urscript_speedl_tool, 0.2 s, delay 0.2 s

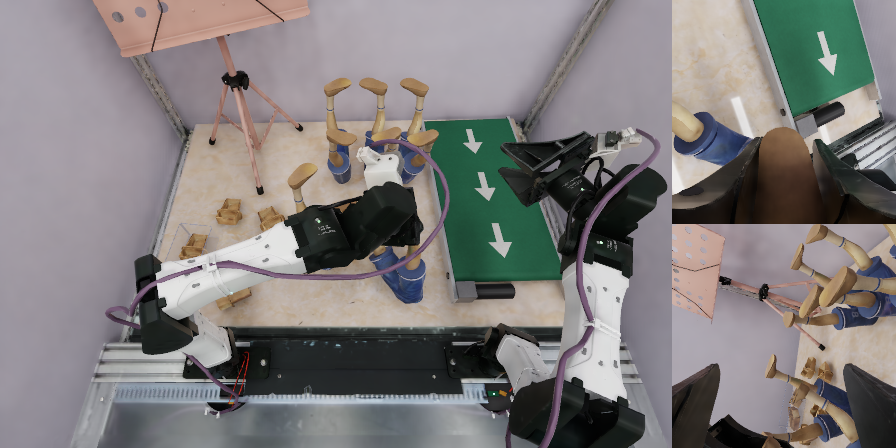R 303 501 419, -43 1 90, 34 93 15, 93. L 118 575 328, 54 52 66, 83 -47 -30, 35. Camera 860, -3 87 50, 100 4 0

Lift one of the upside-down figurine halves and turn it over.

speedl(in_tool([0.000, 0.000, 0.000, 0.00, 0.00, 0.00]), a=5) # right
rq_move(0) # right
speedl(in_tool([0.076, 0.050, 0.068, -0.12, 0.69, -1.09]), a=5) # left
rq_move(255) # left
